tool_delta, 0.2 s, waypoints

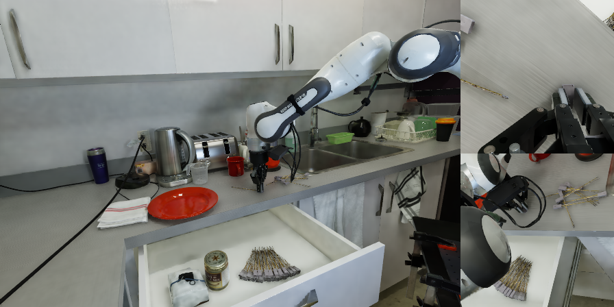R 97 368 842, 1 100 0, -50 0 -86, 14. Camera 383, -2 24 97, 100 7 0

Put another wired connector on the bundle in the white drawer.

R503500474500500499486
